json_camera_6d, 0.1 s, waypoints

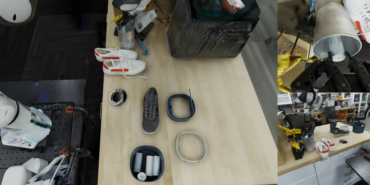R -88 -365 961, -37 13 92, -62 70 -35, 33. Camera 845, -1 -46 -89
{"arm": {"position": [-0.088, -0.365, 0.961], "rotation": [0.692, 0.700, 0.177, -0.621, 0.702, -0.349], "gripper": 0.033}}

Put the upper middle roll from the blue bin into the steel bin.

{"arm": {"position": [-0.080, -0.362, 0.979], "rotation": [0.698, 0.692, 0.183, -0.610, 0.709, -0.355], "gripper": 0.000}}
